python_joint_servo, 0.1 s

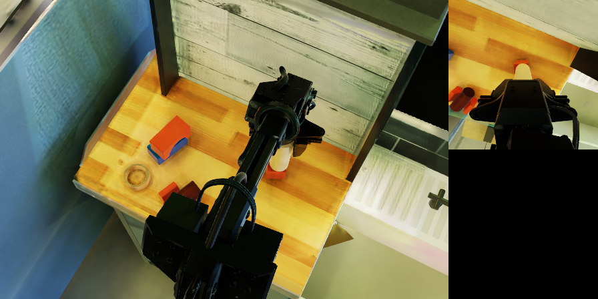R joints 7 32 -5 2 58 -17, 401 45 106, 5 1 -100, 37 -93 1, 29. Camera 64 -42 843, 36 19 -91, 48 -88 0
arm.servo_j([0.116, 0.555, -0.081, 0.031, 1.013, -0.289])
arm.gripper.move(0.029)

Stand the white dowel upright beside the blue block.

arm.gripper.move(0.022)
